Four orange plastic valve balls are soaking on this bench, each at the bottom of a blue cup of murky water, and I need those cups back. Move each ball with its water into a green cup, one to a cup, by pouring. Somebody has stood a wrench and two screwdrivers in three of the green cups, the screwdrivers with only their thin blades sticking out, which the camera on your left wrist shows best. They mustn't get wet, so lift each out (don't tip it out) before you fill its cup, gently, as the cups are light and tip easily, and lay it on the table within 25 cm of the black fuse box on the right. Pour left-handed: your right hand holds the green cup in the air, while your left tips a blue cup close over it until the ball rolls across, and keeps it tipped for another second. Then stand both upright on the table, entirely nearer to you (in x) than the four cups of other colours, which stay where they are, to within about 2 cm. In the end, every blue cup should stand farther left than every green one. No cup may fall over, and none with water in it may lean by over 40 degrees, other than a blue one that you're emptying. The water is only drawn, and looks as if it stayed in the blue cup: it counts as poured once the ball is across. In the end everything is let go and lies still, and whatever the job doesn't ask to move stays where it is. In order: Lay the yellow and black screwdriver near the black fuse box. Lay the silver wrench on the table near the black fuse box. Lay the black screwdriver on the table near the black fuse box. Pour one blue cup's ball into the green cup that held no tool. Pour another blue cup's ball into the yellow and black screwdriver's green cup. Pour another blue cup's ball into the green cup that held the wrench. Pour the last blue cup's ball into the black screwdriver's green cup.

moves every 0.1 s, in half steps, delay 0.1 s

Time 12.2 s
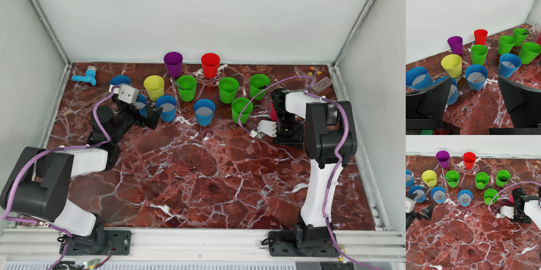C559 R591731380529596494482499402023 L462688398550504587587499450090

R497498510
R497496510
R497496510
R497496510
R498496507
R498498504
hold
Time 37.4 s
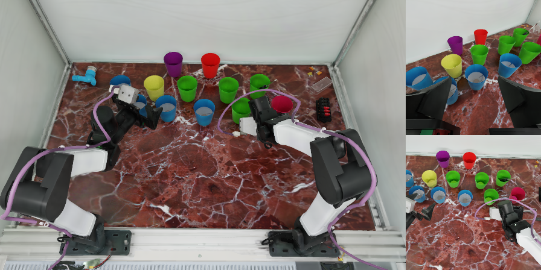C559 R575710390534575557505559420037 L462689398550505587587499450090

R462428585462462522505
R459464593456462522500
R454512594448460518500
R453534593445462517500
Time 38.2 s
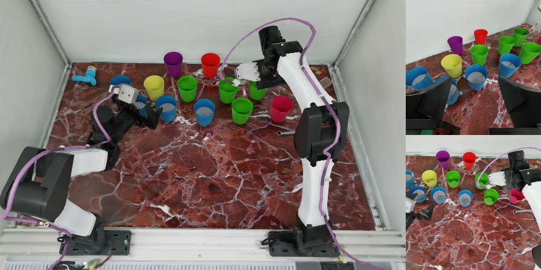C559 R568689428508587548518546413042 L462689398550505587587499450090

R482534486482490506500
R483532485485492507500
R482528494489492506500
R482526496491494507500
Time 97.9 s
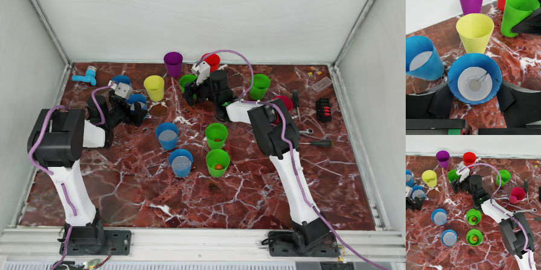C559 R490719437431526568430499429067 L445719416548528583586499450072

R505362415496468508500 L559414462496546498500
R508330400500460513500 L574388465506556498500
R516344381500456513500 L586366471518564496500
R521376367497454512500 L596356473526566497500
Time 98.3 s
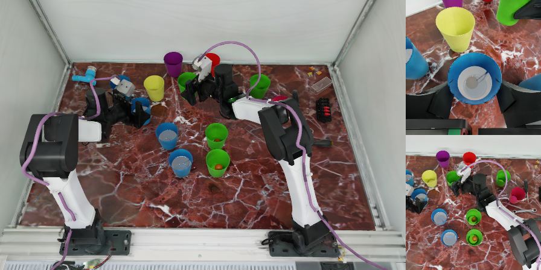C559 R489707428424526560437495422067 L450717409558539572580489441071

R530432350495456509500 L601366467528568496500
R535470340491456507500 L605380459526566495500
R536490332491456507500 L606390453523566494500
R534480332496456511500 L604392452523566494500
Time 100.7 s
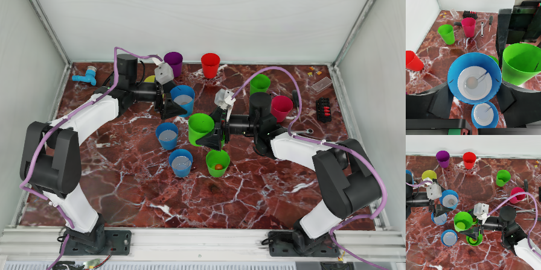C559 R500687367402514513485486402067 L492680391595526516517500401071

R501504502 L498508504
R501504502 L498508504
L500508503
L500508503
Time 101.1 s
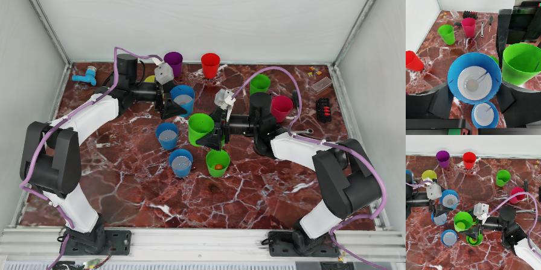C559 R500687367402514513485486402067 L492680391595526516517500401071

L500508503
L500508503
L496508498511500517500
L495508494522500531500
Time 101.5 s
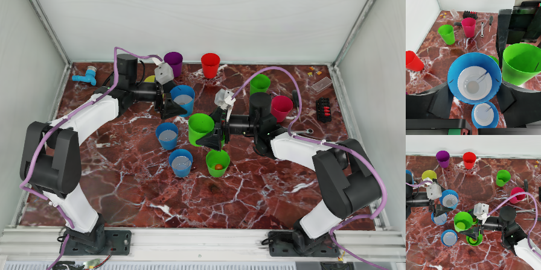C559 R500687367402514513485486402067 L492680391595527516517500401071

L499492493543502545500
L508462494562504550500
L512434496578508551500
L509418495587508549500
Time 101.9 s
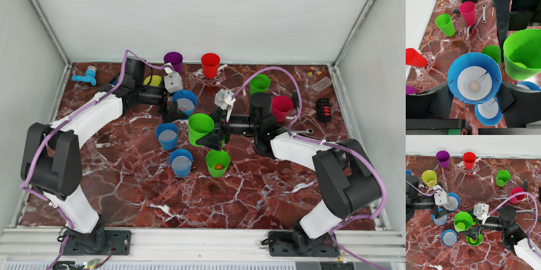C559 R500687367402514513485486402067 L493684389589541519513517402071

L503416498588508548500
L500424500587506549500
L496432501585506550500
L494438502585506550500
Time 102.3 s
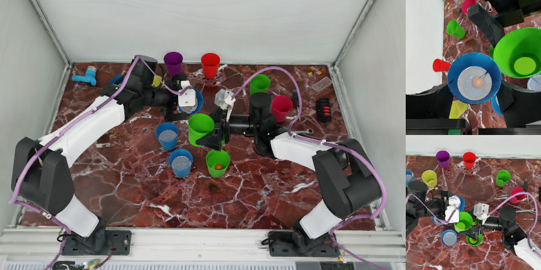C559 R500687367402514513485486402067 L496677387582550528500549413071

L494440502584506549500
L493444498581504548500
L494454495573504545500
L496456498568502538500
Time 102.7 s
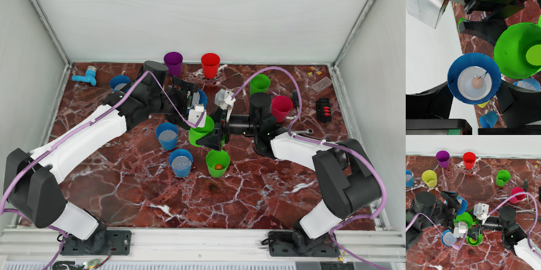C559 R500687367402514513485486402067 L498671384572555543479576439071

L497454502563502532500
L497450505561500526500
L498444504558502523500
L498440504560500522500
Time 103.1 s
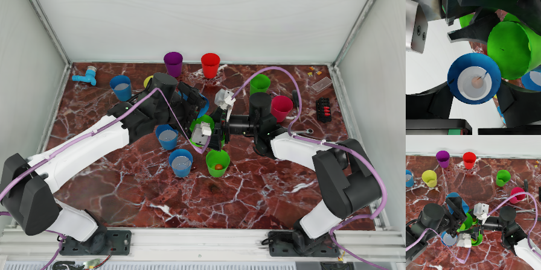C559 R500687367402514513485486402067 L499671382565556552462583459071

L501440502559502520500
L502442499558500518500
L500446497551500516500
L500448497547500514500
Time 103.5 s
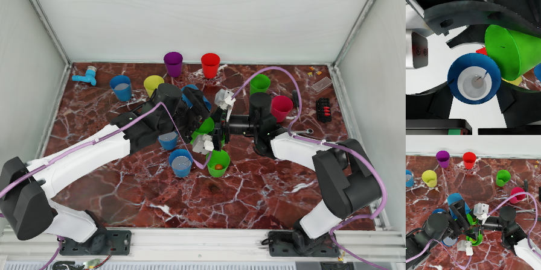C559 R500687367402514513485486402067 L501669380561552559450584477071

L498450501539498508500
L495452504531498504500
L494452505524496499500
L494452505520496497500
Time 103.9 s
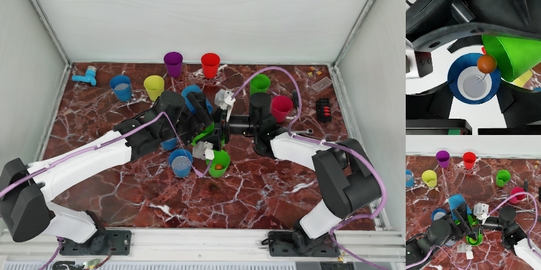C559 R500687367402514513485485402067 L502669379560550563444582487071

L494454505518496496500
L494458502516496495500
L496466501513496495500
L498476501509496495500
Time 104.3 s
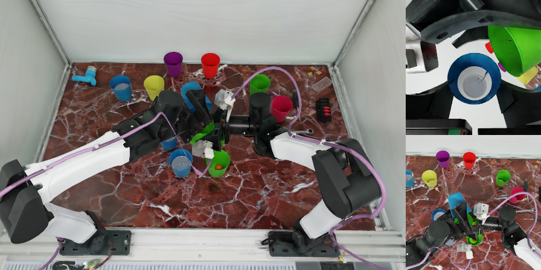C559 R500687367402514513485485402067 L501666380559547565444583491071

L498490501
hold
L500506503
L501506502
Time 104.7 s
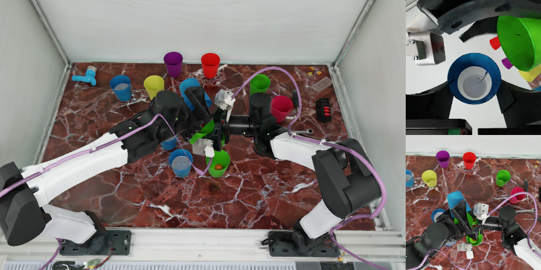C559 R500687367402514513485485402067 L501662380559542569446584495071

L501506502
L501506502
L501506502
L501506502
L500506500
L500506500
L500506500
L500506500
L500506500
L500506500
L500506500
L500506500
L500506500
L500504500
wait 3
L499518498469500486500
L499532496441498470500
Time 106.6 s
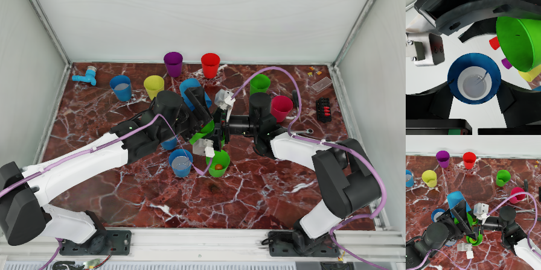C559 R500687367402514513485485402067 L501663380559543568446584494071

L497534500412496452500
L497516505398492438500
L499498506392492427500
L504496499391494422500
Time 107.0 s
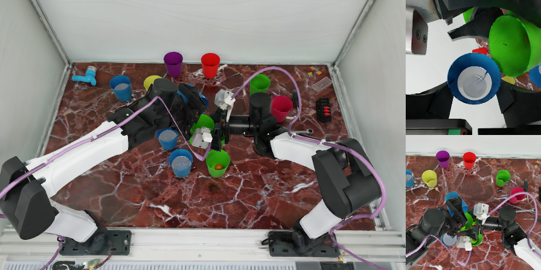C559 R500687367402514513485485402067 L498669383564553555464585461071

L507508489386496422500
L508514484383498424500
R500500500499500498500 L500512490384498423500
R502500499 L492504499387500423500
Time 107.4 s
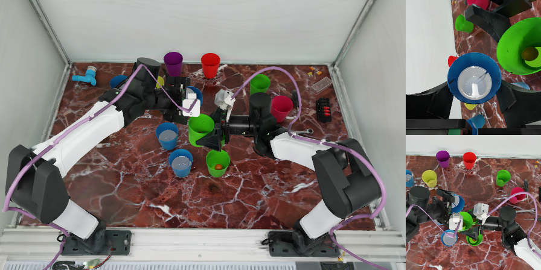C559 R500687367402514513485485402067 L495675388578552536496561421071

R520494502496506495500 L465498504401496428500
R538488506494510492500 L446490512417492433500
R574472521497520490500 L418480496444484447500
R604454533503528490500 L399484475464480460500
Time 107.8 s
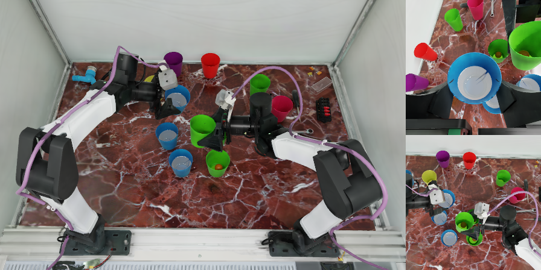C559 R501689367402517514483482403067 L487682392587543525518520404071

R628450544511534491500 L383490447479476473500
R638458550514536489500 L374470433492472481500
R635480552514536489500 L384456446512470483500
R626498551516536488500 L398462463523468487500
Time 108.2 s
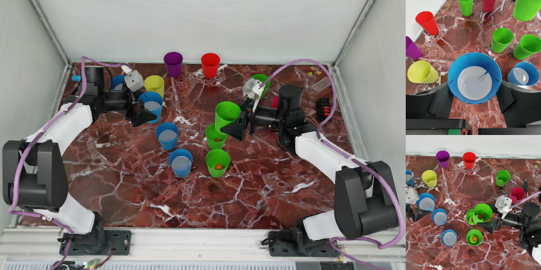C559 R523682376409520535462487408067 L463686389585537538541501409071

R597524546521538488500 L435506482524468489500
R572548543529542488500 L459540499523466490500
R539582528528540491500 L483572508518466491500
R518594526529540492500 L490580516517464492500
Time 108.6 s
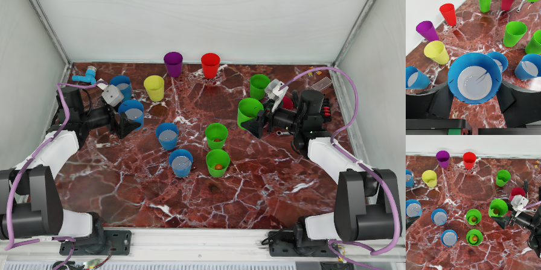C559 R539689382420523555443494418067 L451692384577531556558505418071

R504600522522532496500 L498580517515470493500
R493602513513524497500 L504584515511478494500
R496574511510516500500 L503570510505486496500
R497550512511510501500 L502554509502492496500
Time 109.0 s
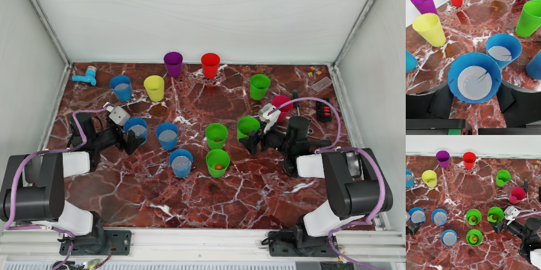C559 R540712381429528565432497427067 L451712382569532565569502427071

R497522512510506503500 L502526509505496496500
R495512509508502504500 L505514506503500498500
R492498503507500502500 L507504502
R491494502507498502500 L507500499
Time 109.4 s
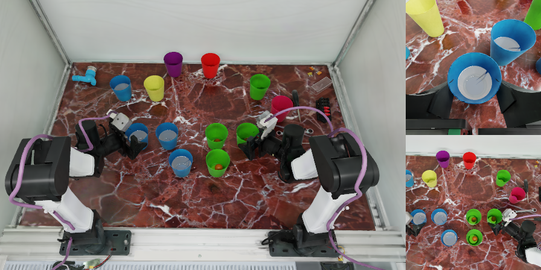C559 R541720382432529567429498430067 L450719383566532568571501430071

R492492499507498502500 L506500498
R492492499505498503500 L506500495
R492494499 L506500495
R492496499 L506500495
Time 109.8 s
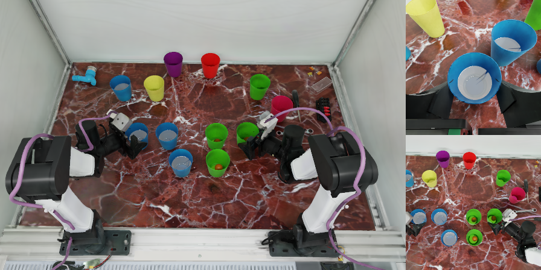C559 R541719382432528568429499430067 L450719383566532568571502430071

R492496499 L505500496
R493496498 L505500496
R496498498500498500524 L505500496499502498519
R499500498500500500524 L505500496499502498519
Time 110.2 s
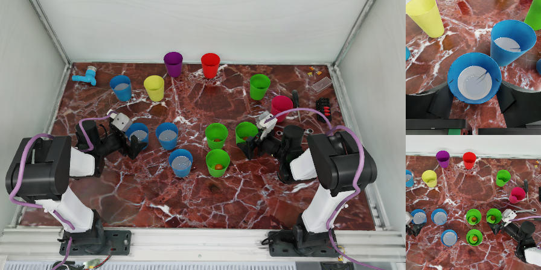C559 R540719382431526568429499429070 L450719383567532568571501429073

R500500500500500500518 L503500498499502498515
hold
hold
R500504497
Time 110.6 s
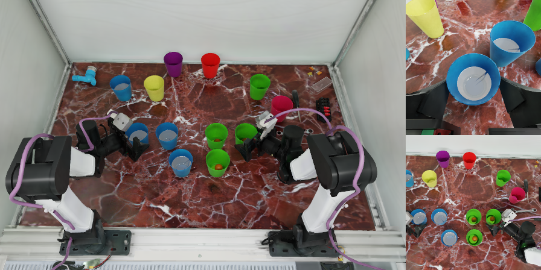C559 R540718382431526568429499429090 L451719383567531567571501429090

R500504497
hold
hold
hold
hold
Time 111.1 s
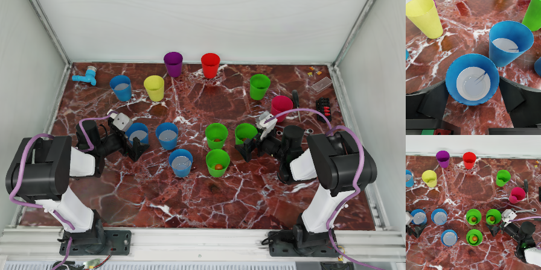C559 R540719382431526568429499429090 L451719383568531567570501429090

R513496487500504500500 L486498488502494499500
R526492475502508499500 L473492475503488500500
R545482460502514499500 L458480456506482501500
R559460462509520498500 L449458454514478502500
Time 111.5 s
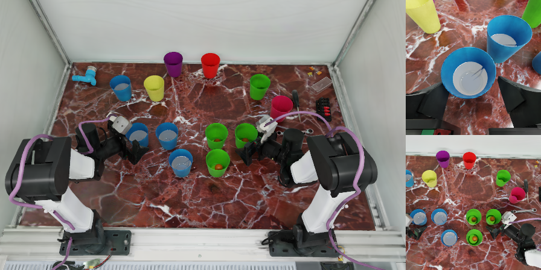C559 R541721378432528567429497429090 L450720379566532567572499430090

R569450469502536496500 L452440459512478503500
R572456472492548493500 L461442460503480500500
R563434484488564494500 L474422477497482500500
R561420493485578494500 L480410488493480498500
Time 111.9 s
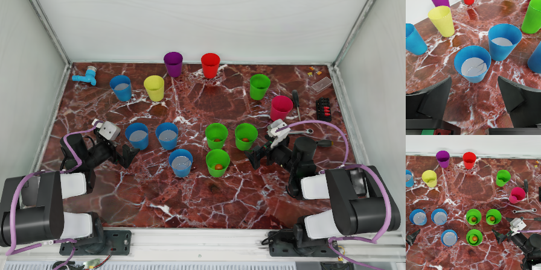C559 R547712373440525576422501438090 L444711374560526576577506437090

R542404521490584500500 L475410527493480498500
R537388557497590505500 L463408567499478498500
R537418606494596505500 L453444605494478499500
R538448633491600507500 L443478626490476497500
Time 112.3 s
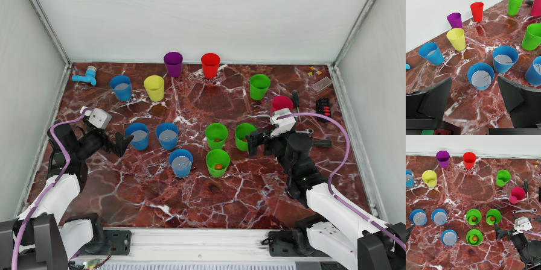C559 R548693374464520591407502463090 L441693376556520580581510441090

R540486649485604504500 L436494639490476497500
R537496651487604503500 L430490644496474498500
R535492645494604502500 L427470651508474501500
R532504635493602501500 L429470652512476503500
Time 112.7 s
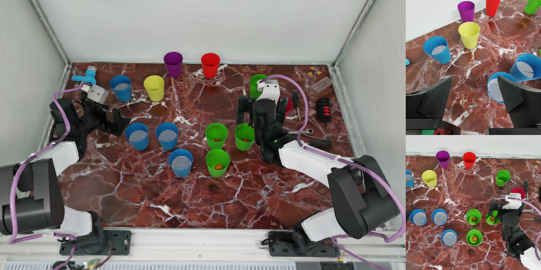C559 R548693399510531595400501510090 L435697396551529581585499447090

R532540612492600499500 L433502639512476503500
R531570592489598496500 L436528629511476501500
R522574580493582498500 L443544606507478502500
R512564577499568498500 L449546591506478501500
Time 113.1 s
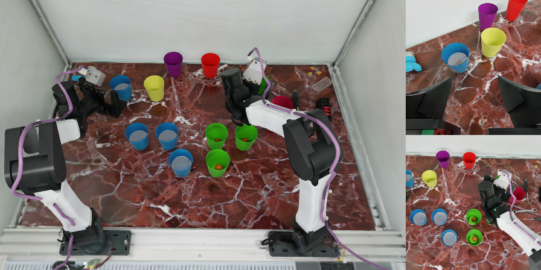C559 R547700422547536581414499551090 L428703415545530584588497453090

R516528540503546498500 L459510565510482503500
R523496513503530495500 L466480547514486505500
R530480487501518492500 L471460535515488506500
R525468490504514492500 L475456532516490508500
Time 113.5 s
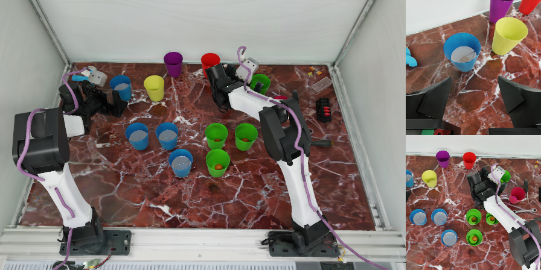C559 R546711430561538570425499566090 L425712420542532585590494457090

R522466496505510494500 L475460530515490506500
R520466497505510494500 L475464527515490506500
R517466499503508495500 L478468524512492506500
R512470503505506496500 L484478515508494504500
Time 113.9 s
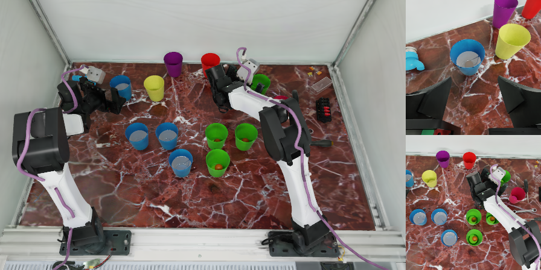C559 R547710429564537568427501569090 L423709423540529587591497459090

R510476503 L492490506
R506486501 L500498500
R503492500
R500492500
